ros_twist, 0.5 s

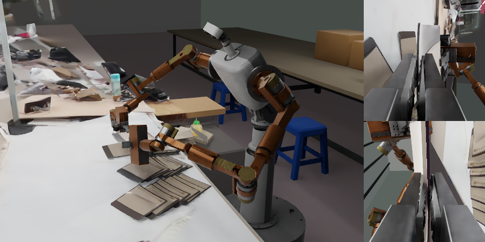R 733 -42 211, -5 100 -5, 0 -5 -100, 2. L 772 146 237, 19 -93 -30, -6 -32 95, 1. Base. Head -8 57. Camera 1062 1572 862, -33 -88 -34, -94 35 0

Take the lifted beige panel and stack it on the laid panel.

right_twist: {linear: {x: 0.001, y: 0.003, z: 0.004}, angular: {x: 0.00, y: 0.00, z: 0.00}}
right_gripper: {position: 0.000}
left_twist: {linear: {x: 0.001, y: 0.003, z: -0.009}, angular: {x: 0.01, y: 0.00, z: -0.01}}
left_gripper: {position: 0.035}
cmd_vel: {linear: {x: 0.000, y: 0.000}, angular: {z: 0.000}}
head: {pan: 0.00, tilt: 0.00}
